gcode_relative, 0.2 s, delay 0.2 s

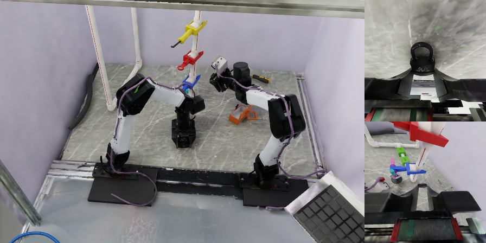R 382 -76 225, 67 71 -23, 74 -59 34, 26. L 171 39 15, 0 0 -100, 12 -99 0, 53. Camera -740 -45 1165, 67 7 -74, 9 -100 -1

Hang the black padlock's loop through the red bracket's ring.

T1 G91 G1 X0.0 Y0.0 Z0.0 A0.0 B0.0 C0.0 S0.0
T2 G91 G1 X-0.8 Y0.7 Z25.4 A0.0 B0.0 C0.0 S11.0
